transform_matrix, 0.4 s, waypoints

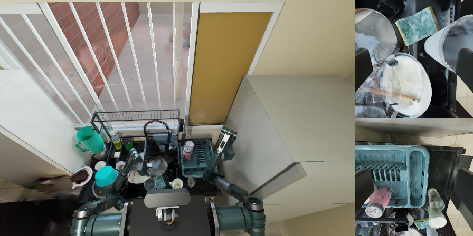R 430 -416 484, 0 2 -100, -100 -1 0, 80. L 384 179 366, -10 -24 -96, -99 4 9, 80. Camera -73 -21 1544, 65 -4 -76, -6 -100 1
right matrix: 0.012 -1.000 0.004 0.430 -1.000 -0.012 0.016 -0.416 -0.016 -0.005 -1.000 0.484; gripper: 0.080
left matrix: -0.014 -0.995 -0.101 0.384 -0.969 0.038 -0.242 0.179 0.245 0.095 -0.965 0.366; gripper: 0.080

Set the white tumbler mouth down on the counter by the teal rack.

left matrix: -0.457 -0.861 -0.222 0.334 -0.831 0.503 -0.240 0.151 0.318 0.074 -0.945 0.353
